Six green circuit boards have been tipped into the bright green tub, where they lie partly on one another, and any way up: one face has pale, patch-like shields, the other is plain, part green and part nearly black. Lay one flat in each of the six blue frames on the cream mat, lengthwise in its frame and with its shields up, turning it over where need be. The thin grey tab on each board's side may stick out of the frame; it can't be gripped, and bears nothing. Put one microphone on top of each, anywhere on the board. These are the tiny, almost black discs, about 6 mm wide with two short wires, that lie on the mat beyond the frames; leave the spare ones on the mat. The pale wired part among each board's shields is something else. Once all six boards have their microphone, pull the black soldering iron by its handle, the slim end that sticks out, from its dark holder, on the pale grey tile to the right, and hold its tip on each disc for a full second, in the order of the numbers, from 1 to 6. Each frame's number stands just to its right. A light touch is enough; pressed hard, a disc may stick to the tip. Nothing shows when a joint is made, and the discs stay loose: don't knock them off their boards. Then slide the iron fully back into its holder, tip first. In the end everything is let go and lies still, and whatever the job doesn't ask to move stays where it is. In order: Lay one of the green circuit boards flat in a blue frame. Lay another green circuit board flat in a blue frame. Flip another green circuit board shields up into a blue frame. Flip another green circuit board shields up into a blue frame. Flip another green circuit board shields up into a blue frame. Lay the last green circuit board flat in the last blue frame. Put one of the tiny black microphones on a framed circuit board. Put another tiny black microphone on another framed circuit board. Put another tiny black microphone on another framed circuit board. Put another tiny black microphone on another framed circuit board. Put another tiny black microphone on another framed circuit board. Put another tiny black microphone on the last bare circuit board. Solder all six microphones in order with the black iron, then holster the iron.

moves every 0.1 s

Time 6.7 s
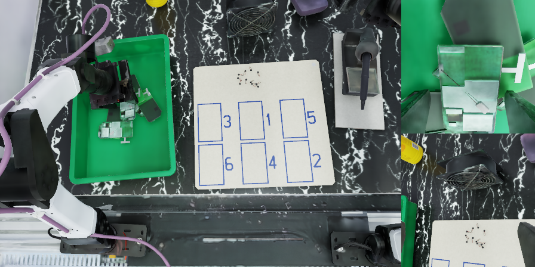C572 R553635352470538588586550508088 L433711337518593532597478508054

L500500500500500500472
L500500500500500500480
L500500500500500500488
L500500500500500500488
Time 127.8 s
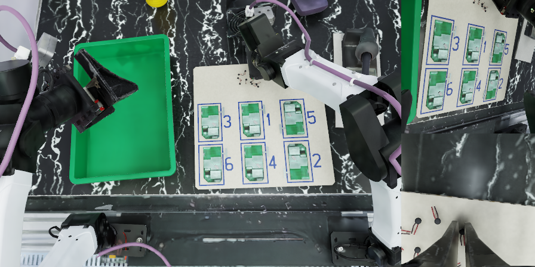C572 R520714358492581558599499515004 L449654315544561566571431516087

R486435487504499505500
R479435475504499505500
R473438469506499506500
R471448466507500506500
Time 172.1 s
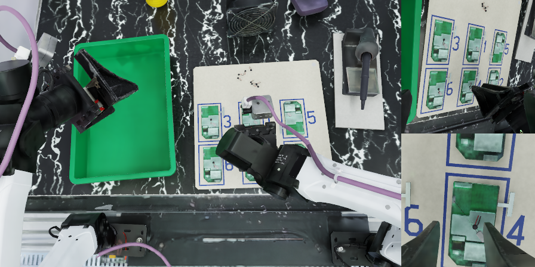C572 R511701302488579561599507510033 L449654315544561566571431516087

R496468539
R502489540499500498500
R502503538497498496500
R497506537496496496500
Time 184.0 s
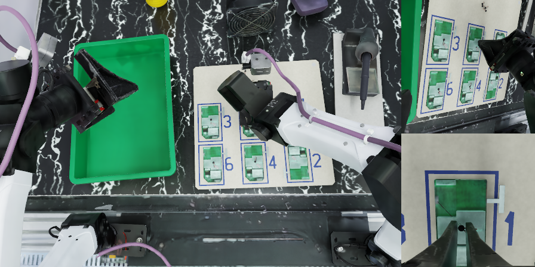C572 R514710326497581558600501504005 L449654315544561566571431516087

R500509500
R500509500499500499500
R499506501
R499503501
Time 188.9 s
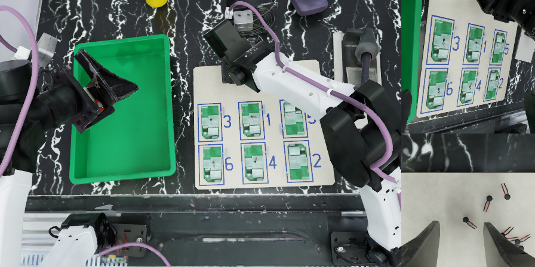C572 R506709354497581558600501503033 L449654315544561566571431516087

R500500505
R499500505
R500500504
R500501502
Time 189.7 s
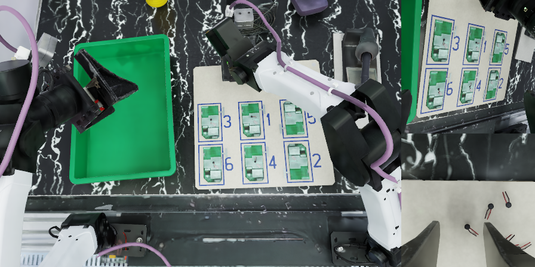C572 R506709355495580560600503504033 L449654315544561566571431516087

hold
hold
hold
hold
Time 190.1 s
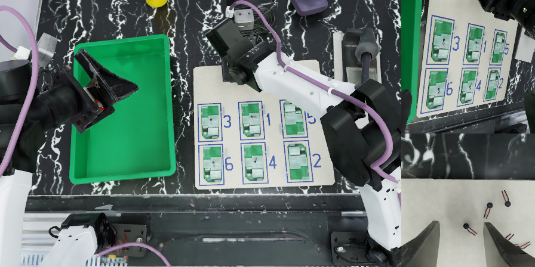C572 R506710355496580559600503504033 L449654315544561566571431516087

R500503499500500499482
R501506499499500499482
R501509498499500498486
R501511498
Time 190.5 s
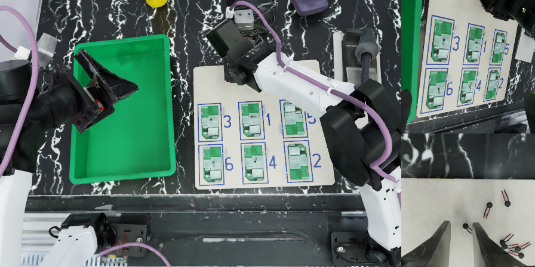C572 R506710355496581559600502504016 L449654315544561566571431516087

R501513498498500498500
R501512498
R500508499
R499504500
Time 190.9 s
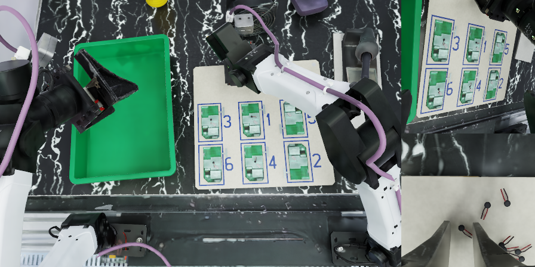C572 R507713354497582557600501504016 L449654315544561566571431516087

R499502501
R499502501
hold
hold
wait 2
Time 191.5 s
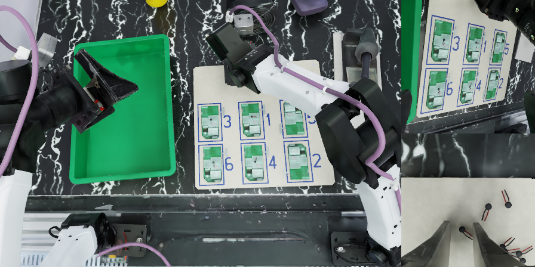C572 R507714354497582558600501504016 L449654315544561566571431516087

R500500500500500499490
R500500500500500499490
R500500500500500499493
hold
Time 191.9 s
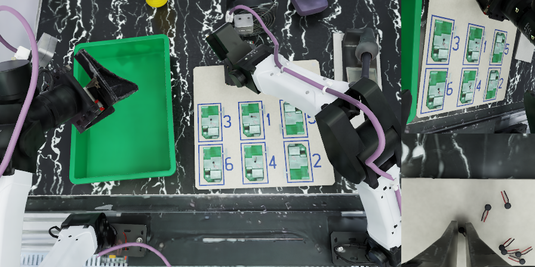C572 R507714354497582558600501504005 L449654315544561566571431516087

hold
hold
R501500500499500500507
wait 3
R498486502502500501500
R496471504505500504500
R500453497505500504500
R504437490506500505500
R511437478506501505500
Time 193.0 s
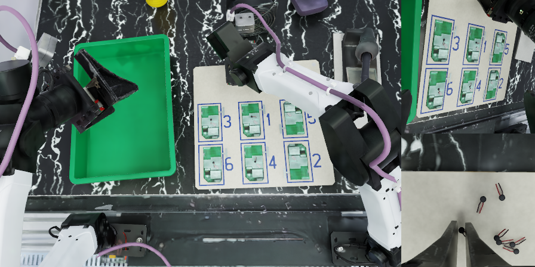C572 R508709353497582558600501504005 L449654315544561566571431516087

R516444468507501506500
R522465458504501504500
R515482468503501503500
R512487471504501503500
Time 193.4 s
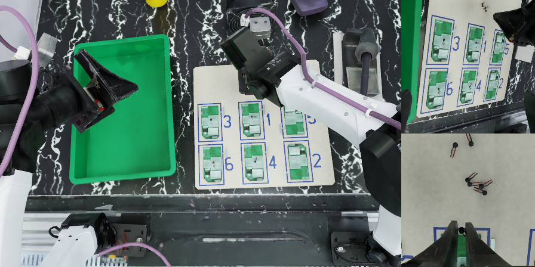C572 R514701342496581558600501505005 L449654315544561566571431516087

R512485472505502505500
R517483464506502505500
R511477475507502506500
R510476477508503507500
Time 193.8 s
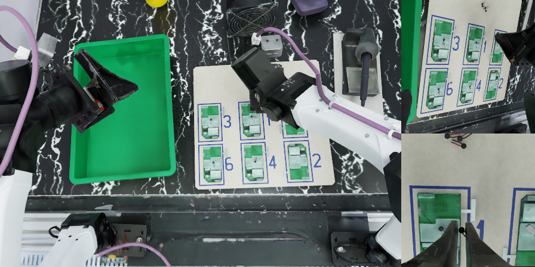C572 R520701331496582557600501505005 L449654315544561566571431516087

R511481475508503506500
R519487465506503505500
R514486473506503504500
R513484475506503505500
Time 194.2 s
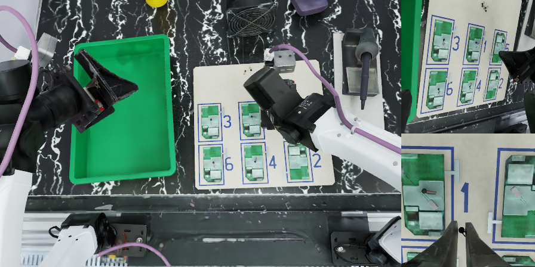C572 R525700322495581558600503505005 L449654315544561566571431516087

R514486474506503505500
R521491463505503504500
R516491472505503504500
R516491472505503503500
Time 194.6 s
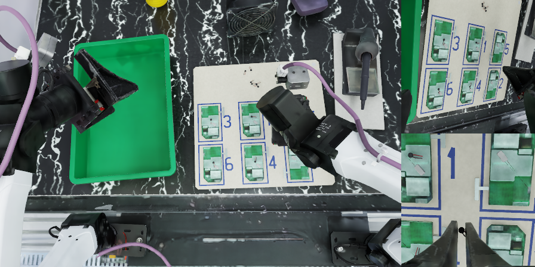C572 R529698312493580560600505505005 L449654315544561566571431516087

R518495470504504503500
R523500463502503502500
R521499469502503501500
R516505479502504501500
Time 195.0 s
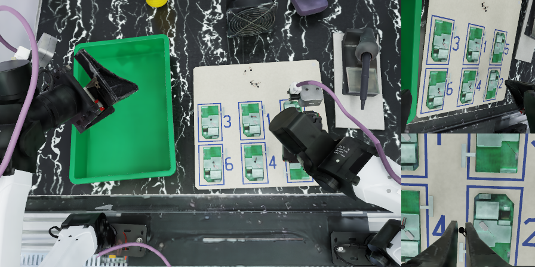C572 R534697303491579561600507505005 L449654315544561566571431516087

R512512486502504501500
R511519487501504500500
R508514491503503502500
R503507497505503504500
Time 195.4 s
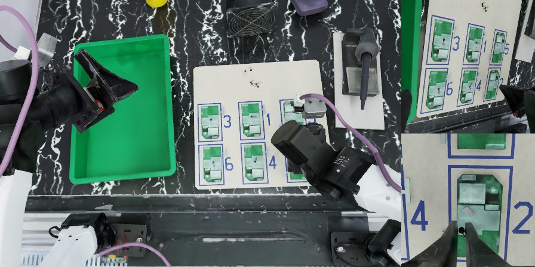C572 R537704298495581558600503504005 L449654315544561566571431516087

R501503500506503505500
R501502500506503504500
R501503500506502504500
R502503499505502504500
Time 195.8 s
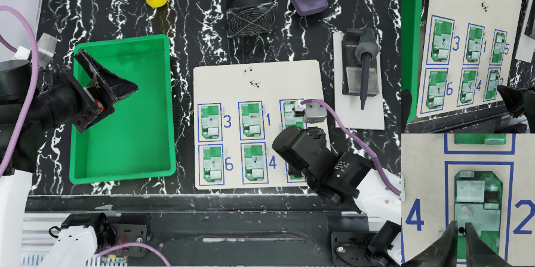C572 R538706297494581559600504504005 L449654315544561566571431516087

R502503499505502504500
R501499501505503504500
R499497502505503504500
R499496503505503504500
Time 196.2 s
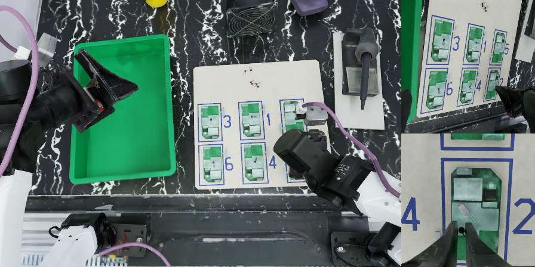C572 R538708297494581559600504504005 L449654315544561566571431516087

R500496503505502503500
R501496502504502503500
R501496502504502503500
R501497502504502502500
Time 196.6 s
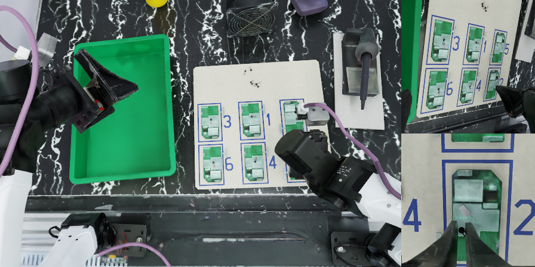C572 R538707297493579561600506503005 L449654315544561566571431516087

R500498502503501502500
hold
hold
hold
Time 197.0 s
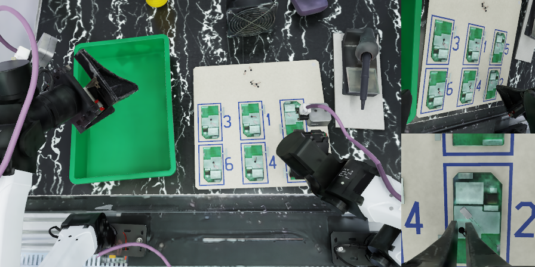C572 R538707298493578563600507502005 L449654315544561566571431516087

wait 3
R502504498498500498500
R503508497497500497500
R504511496496500496500
R505514496495500495500
R506515495495500494500
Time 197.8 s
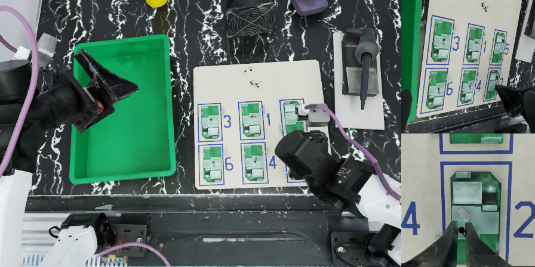C572 R538708297494579561600505502005 L449654315544561566571431516087

R506514495495500495500
R505513495495500495500
R505511496496500496500
R504509497496500496500
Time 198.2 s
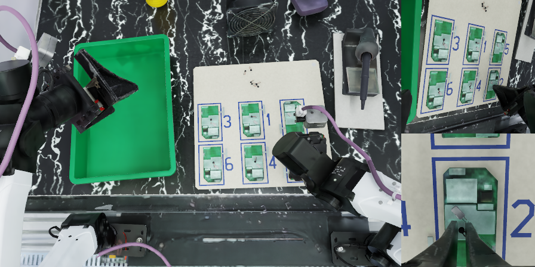C572 R539711297497581559600502502005 L449654315544561566571431516087

R503506497497500497500
R502505498498500498500
R502504498
R502504498
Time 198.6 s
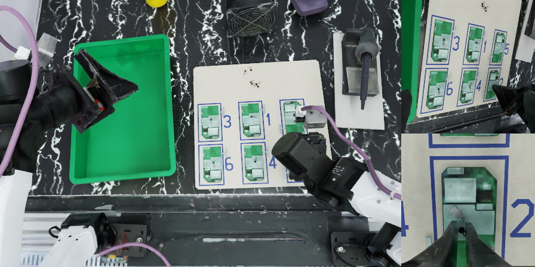C572 R539711296497581559600502502005 L449654315544561566571431516087

R502504498
R502503498
R502501499
hold
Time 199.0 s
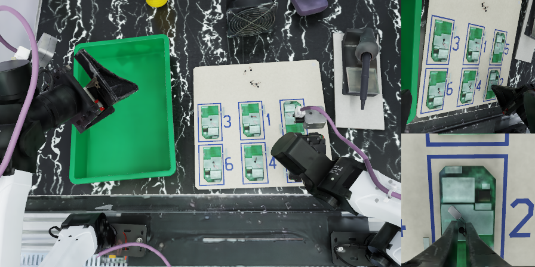C572 R540712296498581558600501502005 L449654315544561566571431516087

hold
R501500499499500499530
R500500499499500499530
R500500499499500499523
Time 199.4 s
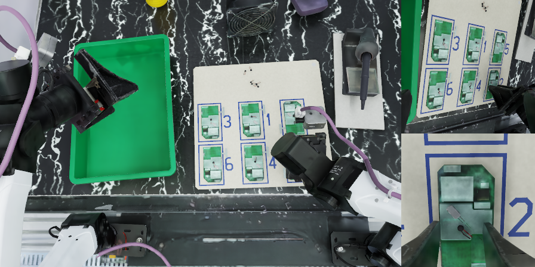C572 R540712296499582557600500502033 L449654315544561566571431516087

hold
hold
R499498502
R498498502
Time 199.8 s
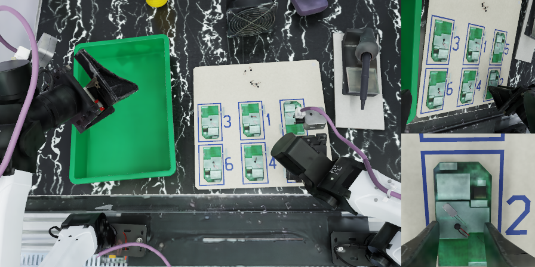C572 R541713295499582557600499502034 L449654315544561566571431516087

R498498502
R497498502
R494483505506500506500
R490468509510500512500
R486450518511494512500
R484440525509488509500
R481456534504483503500
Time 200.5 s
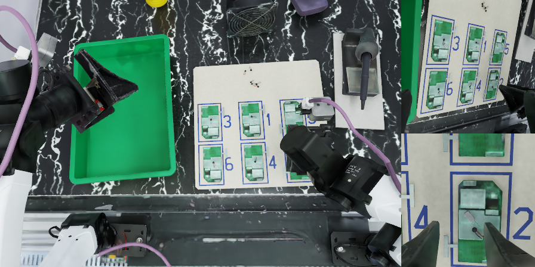C572 R537699301489575565599510505034 L449654315544561566571431516087

R479474538501480499500
R478493538499478496500
R479500528499480497500
R474494533502480500500
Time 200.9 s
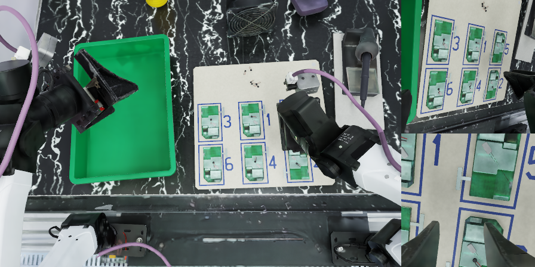C572 R534698311486579559598504518034 L449654315544561566571431516087

R471488539504480503500
R469487548504479503500
R473489541504482503500
R473489539505481503500
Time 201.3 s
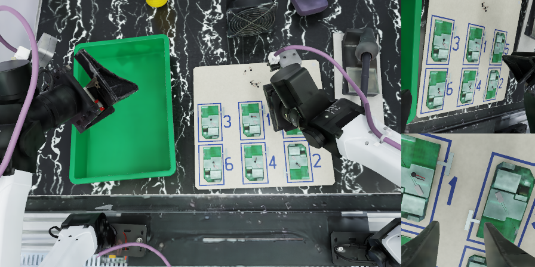C572 R529698322479580556595503531034 L449654315544561566571431516087

R472489539505480503500
R471489546504479502500
R475489540504483503500
R475489539504482502500
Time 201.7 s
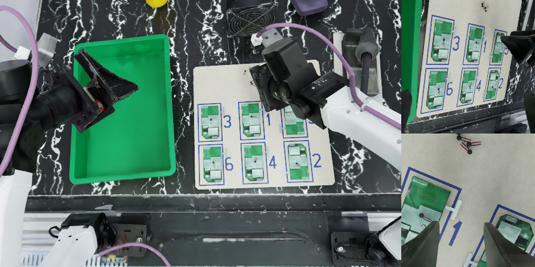C572 R523698334473580554590502543034 L449654315544561566571431516087

R476491536503481502500
R473492543503479501500
R479494534502482501500
R480497531501482500500
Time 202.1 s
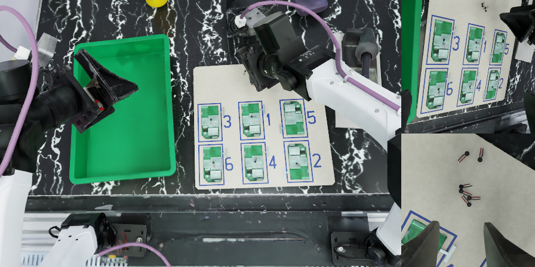C572 R517697346467579551584500554034 L449654315544561566571431516087

R480500530500481500500
R478500536501480500500
R482501529501483500500
R488509516500485501500
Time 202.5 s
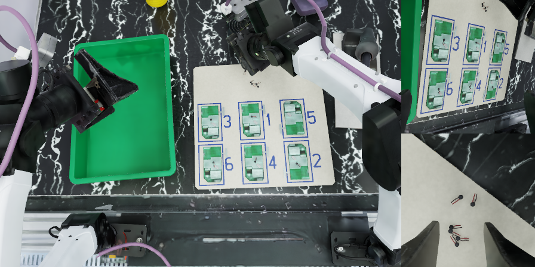C572 R512699357463580547576498564034 L449654315544561566571431516087

R490513507500487501500
R491515504500489502500
R491513506501490503500
R490507508503491504500
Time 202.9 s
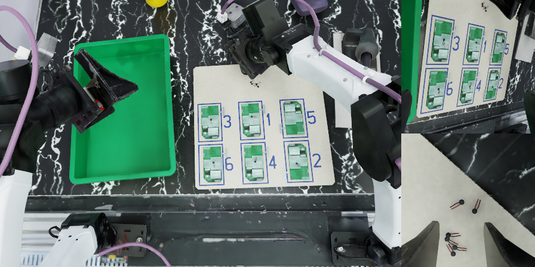C572 R512706356462583541572498570034 L449654315544561566571431516087

R490503510504492505500
R489500511504493505500
R489501510504493505500
R490502510504494505500
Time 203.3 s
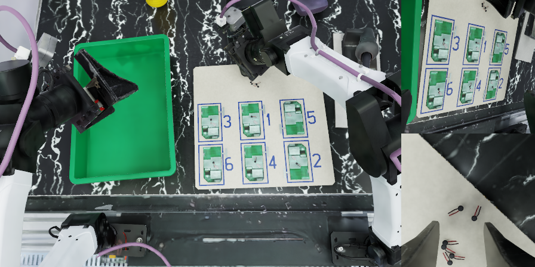C572 R512710357462583540570498572034 L449654315544561566571431516087

R489500511504494505500
R490497511504494505500
R490495509504495505500
R491492509504495506500
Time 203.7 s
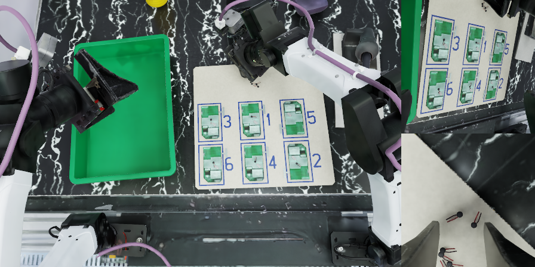C572 R511712357462584539569498573034 L449654315544561566571431516087

R490490509504496506500
R490490509504496506500
R490490509504496506500
R492491508504496505500
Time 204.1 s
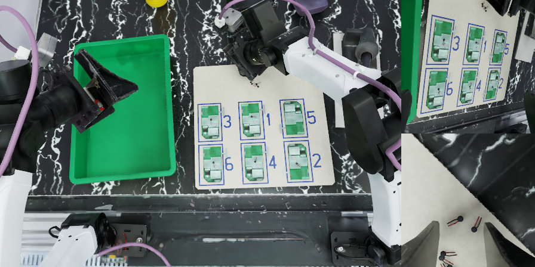C572 R510711358459582539567499574034 L449654315544561566571431516087

R494493506503497504500
R496496503502498502500
R498498501
hold
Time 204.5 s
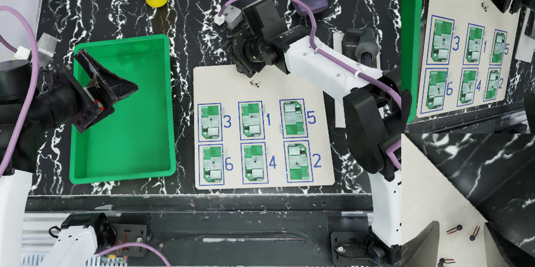C572 R509710359455580540566499575034 L449654315544561566571431516087

hold
hold
hold
R501503499499501499481
R501506498498501499481
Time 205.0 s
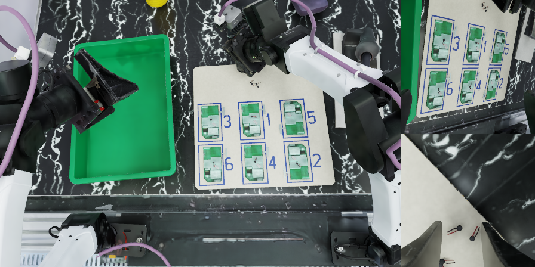C572 R509710360455580540566499575023 L449654315544561566571431516087

R501509497498501499486
R502512497497501498500
R502515496497501498500
R502516496496501498500
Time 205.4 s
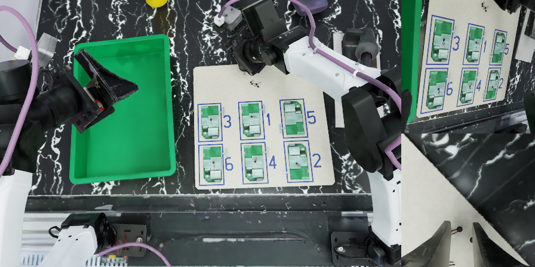C572 R509711359456580540566499575016 L449654315544561566571431516087

R502513496497501498500
R502509497
R501506498
R501506498
R501505498
R501506498
